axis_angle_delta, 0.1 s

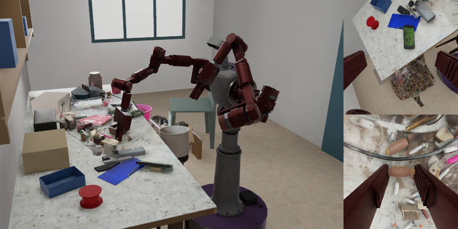R 661 -20 31, 25 3 -97, 11 -99 0, 32. L 380 376 359, 56 -2 -83, -52 -78 -34, 92. Camera 962 1676 790, -32 -88 -34, -94 34 0

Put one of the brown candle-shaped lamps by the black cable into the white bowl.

right position: -0.1 0.0 1.2; rotation: 0.59 0.11 -0.80 0.2; gripper: 2.6
left position: 0.1 0.2 0.1
